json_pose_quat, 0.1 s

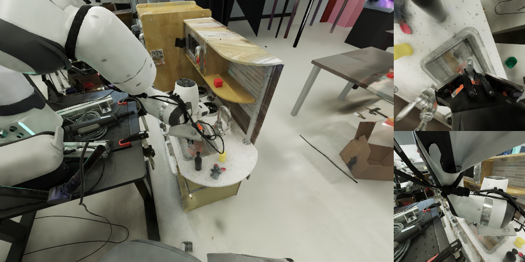R 555 -40 12, 4 8 -100, -87 48 0, 19. Camera 431 -603 662, 19 68 -71, 96 -27 0
{"arm": {"position": [0.555, -0.040, 0.012], "rotation": [0.036, -0.507, 0.861, 0.023], "gripper": 0.019}}

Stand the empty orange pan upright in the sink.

{"arm": {"position": [0.562, -0.039, -0.015], "rotation": [0.037, -0.517, 0.855, 0.024], "gripper": 0.000}}
